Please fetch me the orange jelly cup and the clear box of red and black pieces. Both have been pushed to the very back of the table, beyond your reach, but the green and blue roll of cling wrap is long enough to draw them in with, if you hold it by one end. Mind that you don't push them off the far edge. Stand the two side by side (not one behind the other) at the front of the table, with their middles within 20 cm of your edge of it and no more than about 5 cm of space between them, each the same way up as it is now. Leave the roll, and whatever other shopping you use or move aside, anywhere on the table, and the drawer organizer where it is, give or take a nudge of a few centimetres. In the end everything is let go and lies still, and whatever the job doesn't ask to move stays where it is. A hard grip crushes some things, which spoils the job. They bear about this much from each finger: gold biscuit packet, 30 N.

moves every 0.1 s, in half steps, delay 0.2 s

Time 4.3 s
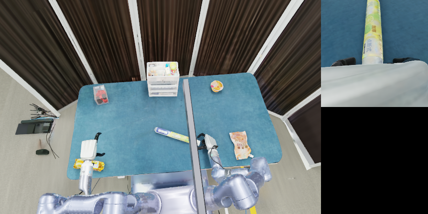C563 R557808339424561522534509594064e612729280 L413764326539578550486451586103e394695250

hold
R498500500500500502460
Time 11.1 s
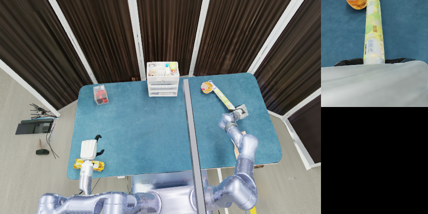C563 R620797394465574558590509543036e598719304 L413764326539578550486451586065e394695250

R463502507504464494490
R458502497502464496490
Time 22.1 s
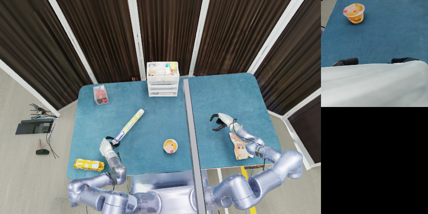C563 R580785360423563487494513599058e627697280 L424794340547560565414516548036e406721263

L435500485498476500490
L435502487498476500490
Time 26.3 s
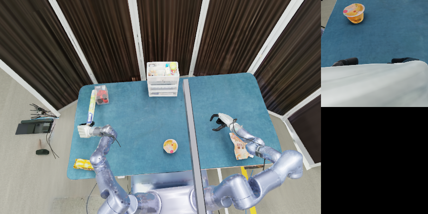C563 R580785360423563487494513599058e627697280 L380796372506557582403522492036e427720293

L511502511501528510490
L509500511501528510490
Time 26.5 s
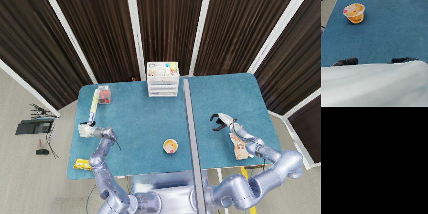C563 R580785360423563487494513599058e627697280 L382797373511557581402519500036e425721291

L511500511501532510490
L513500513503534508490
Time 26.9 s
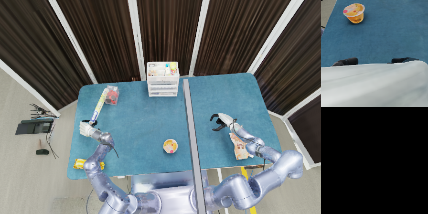C563 R580785360423563487494513599058e627697280 L385797376526557578403512523036e419721285

L522502508502538506490
L526500506504538504490
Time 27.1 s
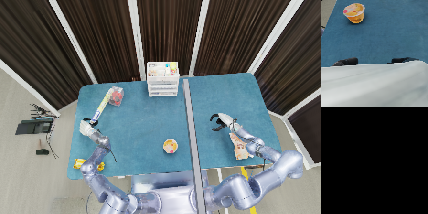C563 R580785360423563487494513599058e627697280 L387797377534557575407510535036e417721283

L528502500502538506490
L530502496502538506490
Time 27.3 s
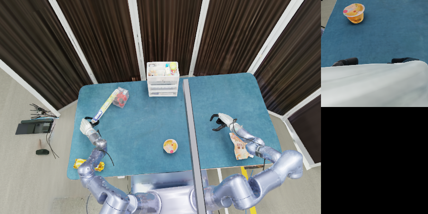C563 R580785360423563487494513599058e627697280 L388797378541556572411508544036e415721281

L533504490502538506490
L533504486500536506490
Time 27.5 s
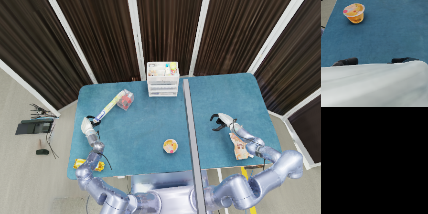C563 R580785360423563487494513599059e627697280 L393797378552555565419506559036e413721278

L533504482500534506490
L534502478500534506490
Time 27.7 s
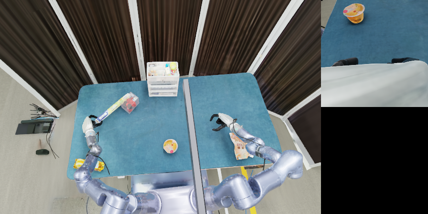C563 R580785360423563487494513599059e627697280 L397797377559555558428505569036e411721275

L532504470499532508490
L534504466499532508490
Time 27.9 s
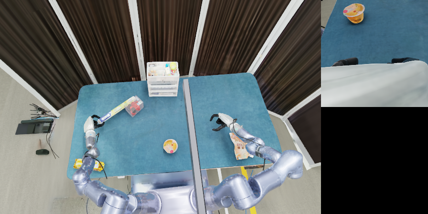C563 R580785360423563487494513599059e627697280 L400797376564554554434505575036e411721274

L535502462502530504490
L533502458502530506490
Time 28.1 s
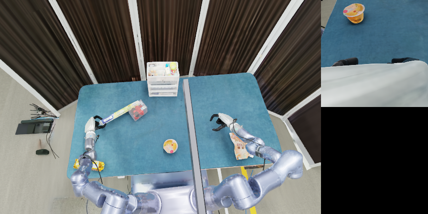C563 R580785360423563487494513599059e627697280 L404797372570555545444504583036e409719273

L531502452502528506490
L534502448502526504490
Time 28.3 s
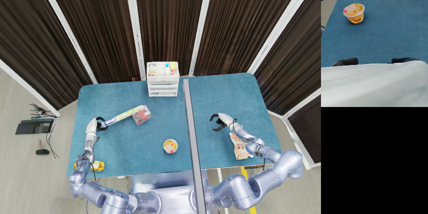C563 R580785360423563487494513599059e627697280 L407797369573555540451503587036e408718272

L532502442500524502490
L530500440500524502490
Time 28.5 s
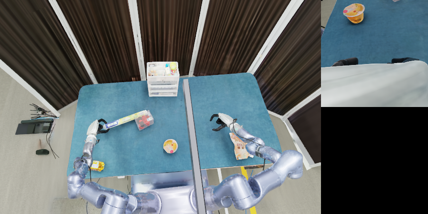C563 R580785360423563487494513599059e627697280 L412797363576556531461501592036e406717271

L526500438502522500490
L527500436502520500490
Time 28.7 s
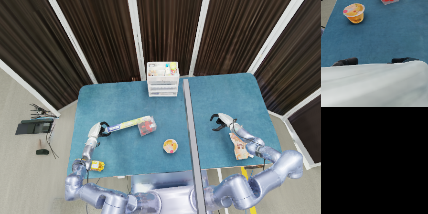C563 R580785360423563487494513599059e627697280 L415797357578557525469501595036e405715269

L523500431500518500490
L521500431500518500490
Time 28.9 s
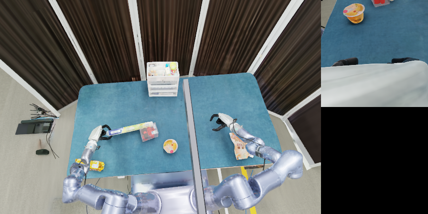C563 R580785360423563487494513599059e627697280 L418797351580557519476501597036e403714266

L517500435500516500490
L516500441500516500490
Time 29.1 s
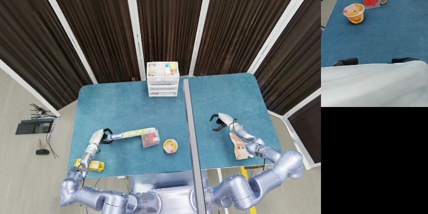C563 R580785360423563487494513599059e627697280 L420797344581557514482500598036e402713264

L508500467500510500490
L505500490
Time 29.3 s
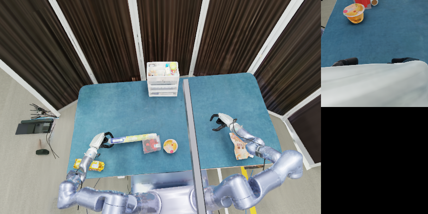C563 R580785360423563487494513599059e627697280 L421797338582557510488500599036e401713262

L507512519496502500490
L512522533492502499490
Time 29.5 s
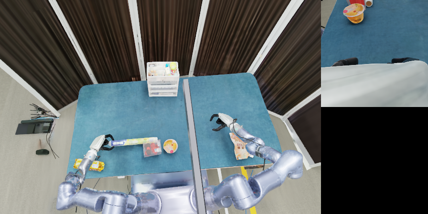C563 R580785360423563487494513599059e627697280 L422797337582557509489500599036e401713263

L514524533492502501490
L509516519
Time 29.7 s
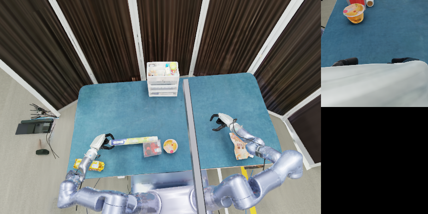C563 R580785360423563487494513599059e627697280 L423799340582557507490503599036e403714265

L507518509496502502490
L506522506494500502490
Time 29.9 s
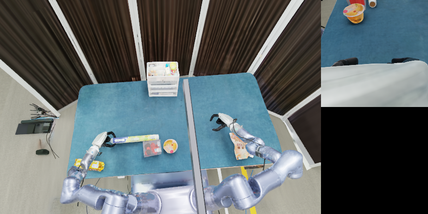C563 R580785360423563487494513599059e627697280 L424801343582557505490505599036e404715268

L508520505492500501490
L508516503494500500490
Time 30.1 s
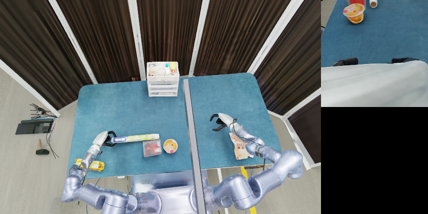C563 R580785360423563487494513599059e627697280 L424803344581558504490506599036e405716269

L506514502496500500490
L506514502496500500490
